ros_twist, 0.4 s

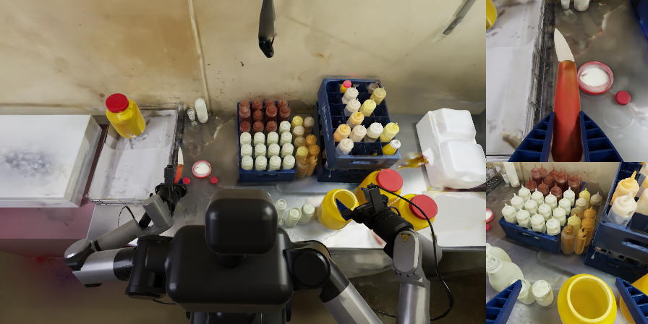R 243 -421 401, 76 29 -59, 38 -92 3, 102. L 386 265 208, 76 -1 -65, -1 -100 0, 27. Camera -106 -34 1343, 46 0 -89, 0 -100 0

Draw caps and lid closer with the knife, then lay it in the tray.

right_twist: {linear: {x: 0.000, y: 0.000, z: 0.000}, angular: {x: 0.00, y: 0.00, z: 0.00}}
right_gripper: {position: 0.102}
left_twist: {linear: {x: 0.101, y: 0.239, z: -0.006}, angular: {x: 0.00, y: -0.17, z: 0.09}}
left_gripper: {position: 0.000}
